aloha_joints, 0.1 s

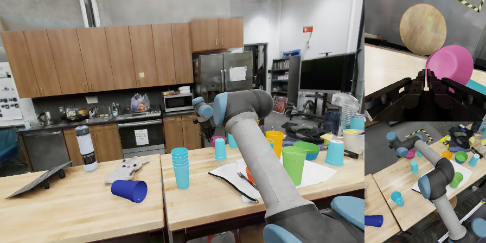R joints -185 -36 47 -105 -104 -16, 848 -3 64, 5 -25 -97, 17 -95 26, 4. Camera -211 438 495, 94 -23 -24, -26 -96 -10
[-3.232, -0.630, 0.822, -1.833, -1.819, -0.276, 0.05]

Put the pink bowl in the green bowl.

[-3.234, -0.632, 0.788, -1.795, -1.820, -0.274, 0.01]
